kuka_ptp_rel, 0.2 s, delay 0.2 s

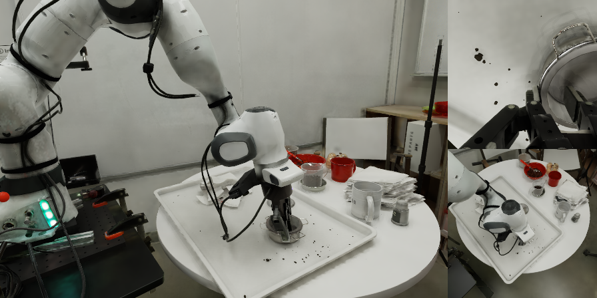R joints -18 47 -11 -115 18 170 14, 519 -334 38, 11 -14 -98, 83 55 1, 32. Camera 47 -792 485, 51 81 -29, 83 -56 -7

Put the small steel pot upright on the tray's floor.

PTP_REL {A1 0.06, A2 -0.10, A3 -0.02, A4 -0.17, A5 0.03, A6 0.04, A7 -0.01}
GRIP(31.8)
